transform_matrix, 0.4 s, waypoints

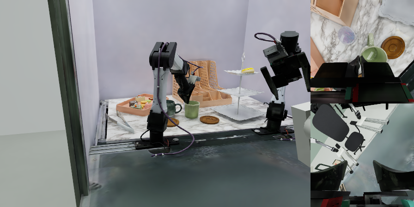R -282 -91 297, -76 56 -34, 65 61 -45, 88. L 322 44 87, 31 -51 -80, -86 -52 0, 6. Camera -875 492 478, 93 -19 -30, -20 -98 0
right matrix: 0.049 0.653 -0.756 -0.282 0.561 0.609 0.562 -0.091 0.827 -0.451 -0.336 0.297; gripper: 0.088
left matrix: 0.412 -0.856 0.313 0.322 -0.687 -0.518 -0.510 0.044 0.598 -0.005 -0.801 0.087; gripper: 0.006

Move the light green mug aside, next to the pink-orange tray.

right matrix: 0.049 0.652 -0.757 -0.282 0.561 0.609 0.561 -0.091 0.826 -0.452 -0.336 0.297
left matrix: 0.358 -0.852 0.382 0.353 -0.648 -0.522 -0.555 0.049 0.672 -0.049 -0.739 0.222; gripper: 0.000
